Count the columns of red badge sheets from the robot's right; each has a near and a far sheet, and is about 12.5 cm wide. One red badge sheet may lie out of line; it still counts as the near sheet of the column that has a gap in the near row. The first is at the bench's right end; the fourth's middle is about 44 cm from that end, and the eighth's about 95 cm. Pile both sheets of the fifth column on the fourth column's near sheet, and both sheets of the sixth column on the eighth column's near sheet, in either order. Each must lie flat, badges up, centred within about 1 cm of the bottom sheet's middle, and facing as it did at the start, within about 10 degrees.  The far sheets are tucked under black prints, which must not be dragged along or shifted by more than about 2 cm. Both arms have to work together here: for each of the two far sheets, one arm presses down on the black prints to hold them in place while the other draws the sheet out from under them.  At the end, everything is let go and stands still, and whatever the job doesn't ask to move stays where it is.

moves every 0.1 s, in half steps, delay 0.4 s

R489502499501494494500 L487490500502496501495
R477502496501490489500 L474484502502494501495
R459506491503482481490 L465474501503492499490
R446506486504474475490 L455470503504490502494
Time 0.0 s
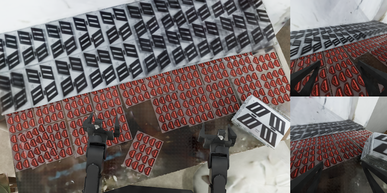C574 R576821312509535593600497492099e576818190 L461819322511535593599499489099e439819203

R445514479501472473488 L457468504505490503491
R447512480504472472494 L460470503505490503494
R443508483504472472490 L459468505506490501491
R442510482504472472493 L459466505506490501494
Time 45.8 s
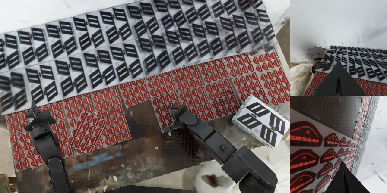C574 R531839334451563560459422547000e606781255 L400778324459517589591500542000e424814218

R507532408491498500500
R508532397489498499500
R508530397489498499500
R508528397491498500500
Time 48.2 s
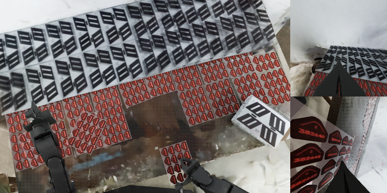C574 R541838279451562562458421545001e631779220 L400778324459517589591500542000e424814218

R504504472
R494508490
R492508489
R492508489
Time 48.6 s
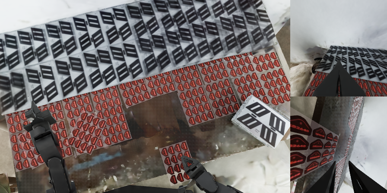C574 R542825276446547569461413530033e635774216 L400778324459517589591500542000e424814218

R494506490
R495506493
R496504495
R497504496
R499502497
hold
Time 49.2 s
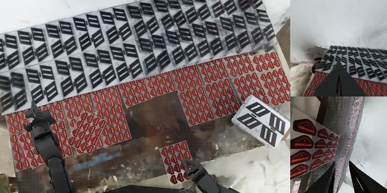C574 R543825274446548569461413530034e636773214 L400778324459517589591500542000e424814218

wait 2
R507504483502502505500
R513506468505504512500
R523522444503504515500
R543530434502506517500
R544536449501506507500
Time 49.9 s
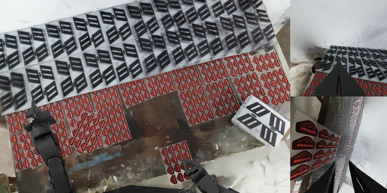C574 R542825274445547569463412530034e636773213 L400778324459517589591500542000e424814218

R541540450502506508505
R537526449508506518505
R538542448501506510500
R534558462508504502500
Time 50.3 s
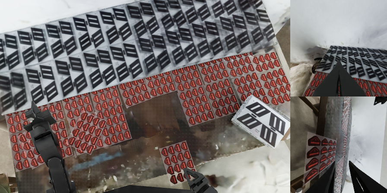C574 R543824263440534572479406527034e637772206 L400778324459517589591500542000e424814218

R527554480519502506500
R521574491519502503505
R508580502521502503505
R500562525518504501500
